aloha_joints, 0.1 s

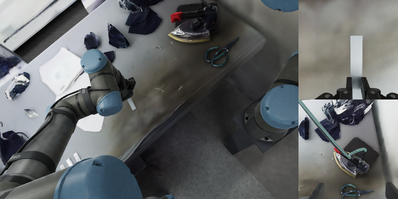R joints -73 -54 -111 -79 82 16, 374 -373 428, 48 -2 -88, -2 -100 2, 88. L joints -106 -102 -122 -45 89 171, 418 47 56, -1 0 -100, 13 99 0, 16. Camera -1 -1 864, 39 -2 -92, -56 -80 -22
[-1.853, -1.781, -2.125, -0.783, 1.562, 2.988, 0.19, -1.268, -0.949, -1.944, -1.370, 1.433, 0.275, 1.00]

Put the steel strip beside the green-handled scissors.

[-1.855, -1.779, -2.122, -0.784, 1.562, 2.992, 0.00, -1.268, -0.949, -1.944, -1.370, 1.433, 0.275, 1.00]
